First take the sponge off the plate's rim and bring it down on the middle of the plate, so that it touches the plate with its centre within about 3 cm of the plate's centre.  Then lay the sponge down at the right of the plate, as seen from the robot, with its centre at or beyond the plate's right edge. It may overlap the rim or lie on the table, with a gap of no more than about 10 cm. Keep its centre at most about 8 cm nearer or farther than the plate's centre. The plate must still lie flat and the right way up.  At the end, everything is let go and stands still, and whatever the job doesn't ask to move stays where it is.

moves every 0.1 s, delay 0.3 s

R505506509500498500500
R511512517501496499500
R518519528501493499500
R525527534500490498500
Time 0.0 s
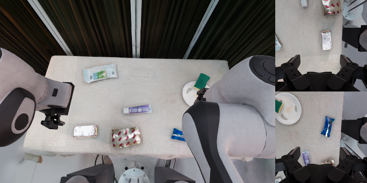C568 R553640280500600499497499400085e549554163 L431640284499600498494498400085e424555167

R528530537498489498500
R530532539498489497500
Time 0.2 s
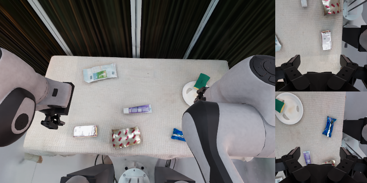C568 R553640282500600501498501400085e549554164 L431640284499600498494498400085e424555167

R530531541498488497500
R530529540498489497500
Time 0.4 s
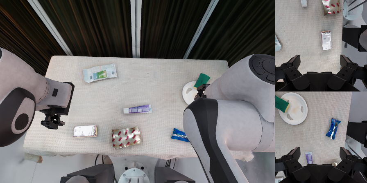C568 R556643287500600503503503400085e550552168 L431640284499600498494498400085e424555167

R530530540498488497500
R530530540498488497500
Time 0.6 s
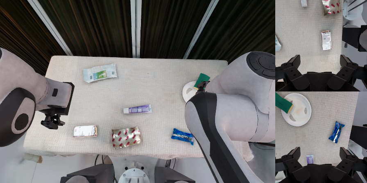C568 R558646290501600503506503400085e550550173 L431640284499600498494498400085e424555167

R529530539499487497500
R530531539499487496500
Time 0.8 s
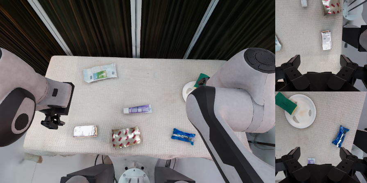C568 R562651297501600504513503401085e551548182 L431640284499600498494498400085e424555167

R530532540499486496500
R529531538499486496500
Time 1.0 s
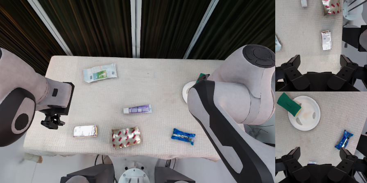C568 R564654301502600504517503401085e552547188 L431640284499600498494498400085e424555167

R529532539500486496500
R530533539500485496500
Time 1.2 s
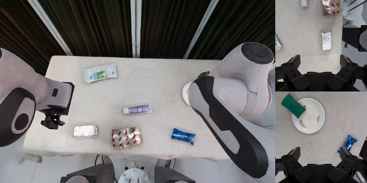C568 R568658307503600505524504403085e553546197 L431640284499600498494498400085e424555167

R529533538500485496500
R529534537500484496500
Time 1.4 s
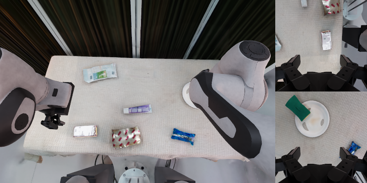C568 R572662312504600506530504405085e553546204 L431640284499600498494498400085e424555167

R528535538500483496500
R526535537500484496500
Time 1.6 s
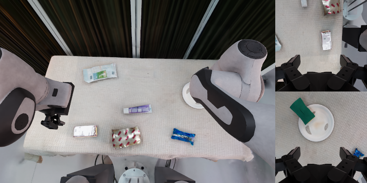C568 R575666317505600507536505407085e554547211 L431640284499600498494498400085e424555167

R526537537501482496500
R525539537501481497500
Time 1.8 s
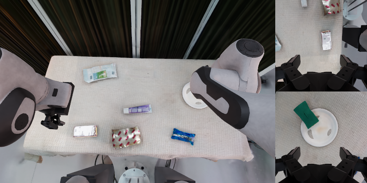C568 R577669321506600508541505409085e555548216 L431640284499600498494498400085e424555167

R522535532501483497500
R520535530501483498500
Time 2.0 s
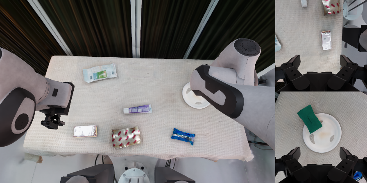C568 R582674327507599509550504414085e555550224 L431640284499600498494498400085e424555167

R516533528501483498500
R513530525501483499500
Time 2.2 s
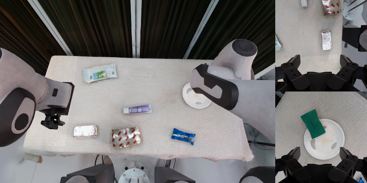C568 R585679332509599511558504419085e556553230 L431640284499600498494498400085e424555167

R510528522501484499500
R508525518501486499500
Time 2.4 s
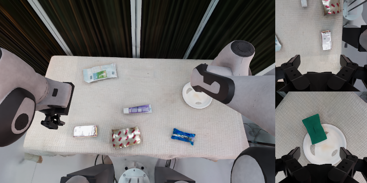C568 R588683335510599512565503424085e557555235 L431640284499600498494498400085e424555167

R507522515502487499500
R505520512501489500500
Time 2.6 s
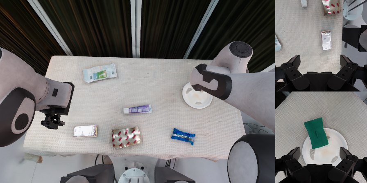C568 R589687338510599513571502430085e558557239 L431640284499600498494498400085e424555167

R504517510501491500500
R504513508501494500500
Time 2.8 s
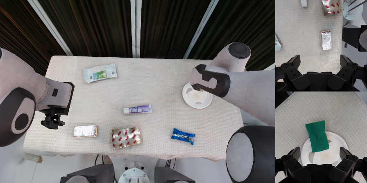C568 R591690340510598515576502435085e559559242 L431640284499600498494498400085e424555167

R503513508501493500500
R503513507501492500500
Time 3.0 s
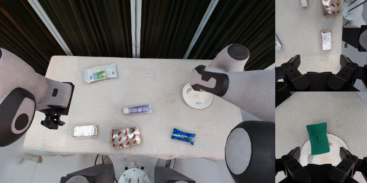C568 R591692341510598516579502439085e560560244 L431640284499600498494498400085e424555167

R503515506501491500500
R503514506501493500500
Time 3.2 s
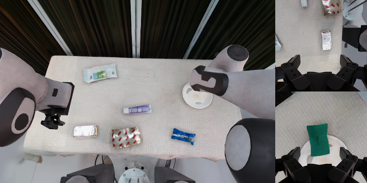C568 R591693342510598516581502441085e560561245 L431640284499600498494498400085e424555167

R503512505501495500500
R502510504500497500500
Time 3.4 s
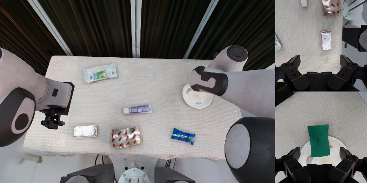C568 R591694343510598517583501444085e561562246 L431640284499600498494498400085e424555167

R502508504
R502507504
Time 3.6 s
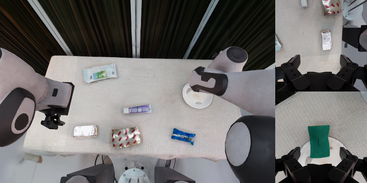C568 R592695343510598518584501447085e561562246 L431640284499600498494498400085e424555167

R502506504
R502506503
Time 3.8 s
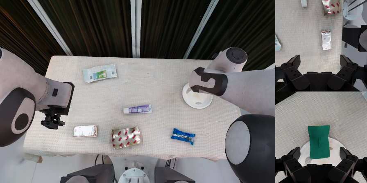C568 R592696343510598518585501447085e561563247 L431640284499600498494498400085e424555167

R501505502
R501503502
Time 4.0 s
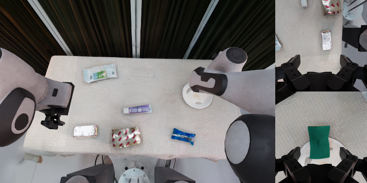C568 R592696343510598518585501448085e561563247 L431640284499600498494498400085e424555167

hold
hold
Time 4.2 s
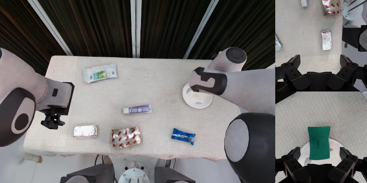C568 R592697344510598518586501448085e562563248 L431640284499600498494498400085e424555167

R499498500
R499498499
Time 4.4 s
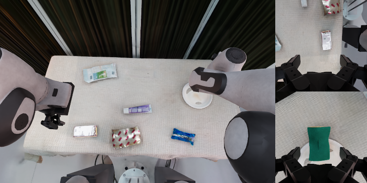C568 R592697344510598518586501449085e562564248 L431640284499600498494498400085e424555167

R499499498
R499499498
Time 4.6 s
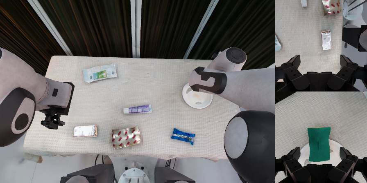C568 R593698344509598518586501449085e562564248 L431640284499600498494498400085e424555167

R499499498
R499499498
R499499498
R499499498
R499499498
R499499498
R499499498
R499499498
R499499498
R499499498
R499499498
R500509500500500501500
R500518502500500502500
R500518503
R503523505
R504526507
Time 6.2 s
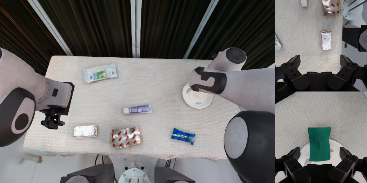C568 R592698344509598518586502448085e562564249 L431640284499600498494498400085e424555167

R505526508500499501500
R505525509
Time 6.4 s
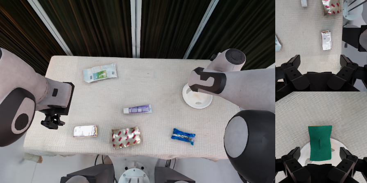C568 R591699344508598518586503448085e562565249 L431640284499600498494498400085e424555167

R505521511
R505518512
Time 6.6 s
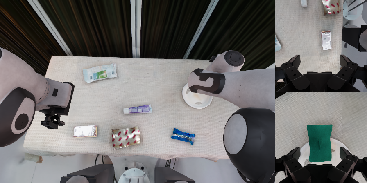C568 R592702343508598518585503448085e563566250 L431640284499600498494498400085e424555167

R505517513
R505517513
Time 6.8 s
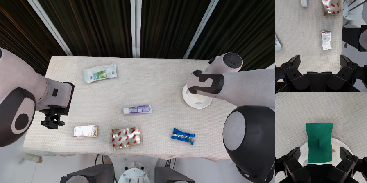C568 R591705343507598518586503448085e564567252 L431640284499600498494498400085e424555167

R505517513
R505515513
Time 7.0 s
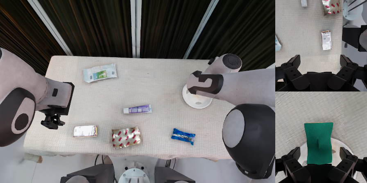C568 R592706343507598517586503449085e564568253 L431640284499600498494498400085e424555167

R505512512
R505510512
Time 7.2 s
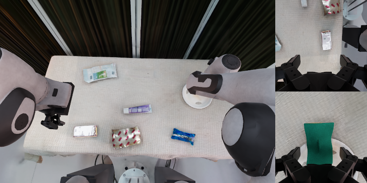C568 R592708343507598517586503449085e564569253 L431640284499600498494498400085e424555167

R505508511
R505508510
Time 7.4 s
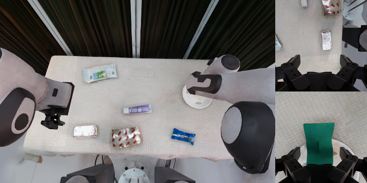C568 R592709344507598517586503449085e564569254 L431640284499600498494498400085e424555167

R504508510
R504508509
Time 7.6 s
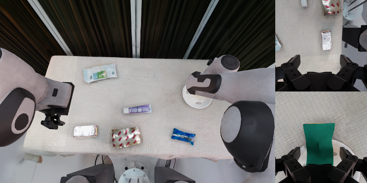C568 R592709344507598517586503449085e565570255 L431640284499600498494498400085e424555167

R503506507
R502504504
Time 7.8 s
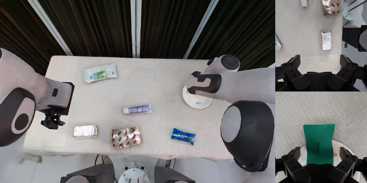C568 R592709345507598518586503449085e565570255 L431640284499600498494498400085e424555167

hold
hold
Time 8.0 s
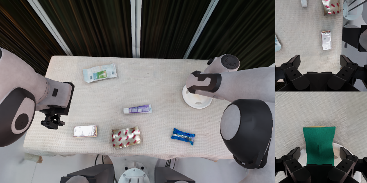C568 R593711346507598518586503449085e565572256 L431640284499600498494498400085e424555167

R499497499
R499497498
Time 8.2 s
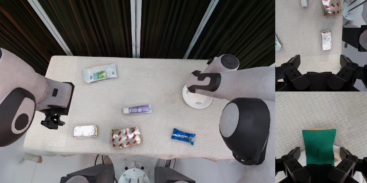C568 R593712347507598518586503449085e566573257 L431640284499600498494498400085e424555167

R499497498
R499497498
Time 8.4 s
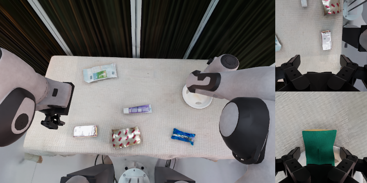C568 R593712347507598518586503449085e566573257 L431640284499600498494498400085e424555167

R499497498
R499497498
R499497498
R499497498
R499498497
R499499497
R499500496
R499500496
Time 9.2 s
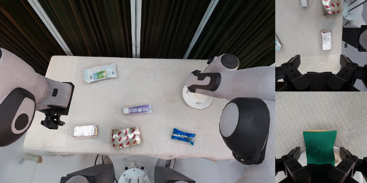C568 R593711347507598518586504449085e566573257 L431640284499600498494498400085e424555167

R499500496
R499500497
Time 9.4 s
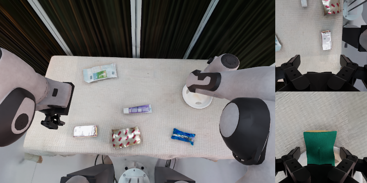C568 R593711347507598518586504449085e566573257 L431640284499600498494498400085e424555167

hold
hold
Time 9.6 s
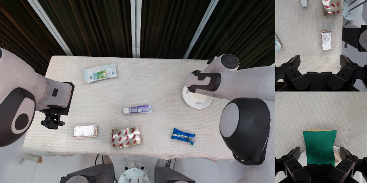C568 R593711347507598518586503449085e566573257 L431640284499600498494498400085e424555167

hold
hold
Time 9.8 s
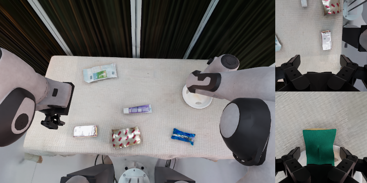C568 R593711346507598518586503449085e566572257 L431640284499600498494498400085e424555167

hold
R500500501499500500460
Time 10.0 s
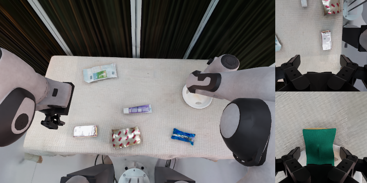C568 R593711346507598518586503449085e566572256 L431640284499600498494498400085e424555167

R500500501499500500460
R500500501499500500460
R500500501499500500460
